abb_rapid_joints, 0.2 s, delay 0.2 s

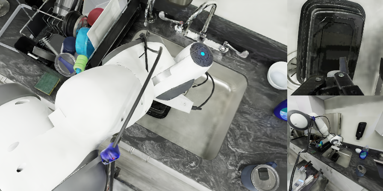R joints -24 28 6 -116 13 136 -40, 554 -134 69, -5 23 -97, -18 95 24, 40. Camera 255 -222 943, 26 15 -95, 48 -88 0
MoveAbsJ [-23.8,28.2,6.5,-115.9,13.1,136.4,-40.3], vmax, fine, tool0;
g_MoveTo 39.9;

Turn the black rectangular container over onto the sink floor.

MoveAbsJ [-20.9,33.1,8.7,-114.1,16.7,140.8,-34.5], vmax, fine, tool0;
g_MoveTo 40.2;
